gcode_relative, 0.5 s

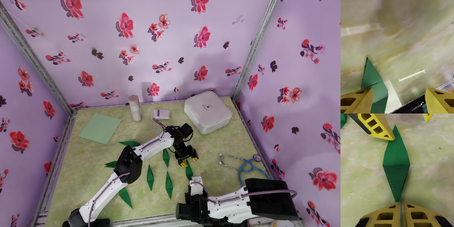R 153 -182 21, 81 2 -59, 4 -100 3, 0. L 272 -190 27, -35 -49 -80, 16 -87 47, 50. Camera -104 -51 902, 64 -4 -77, -6 -100 0

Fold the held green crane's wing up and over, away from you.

T1 G91 G1 X22.4 Y0.7 Z15.0 A-0.1 B-1.1 C-0.3 S0.2
T2 G91 G1 X0.0 Y0.0 Z0.0 A-0.1 B0.1 C0.0 S50.4
